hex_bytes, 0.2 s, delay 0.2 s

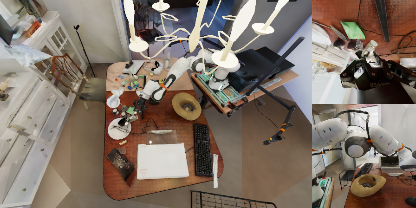R -190 1087 625, -50 71 -49, 82 22 -53, 44. Camera 1195, 0 84 55, 100 0 0

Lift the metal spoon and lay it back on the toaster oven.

8068018038017FE80CF4A
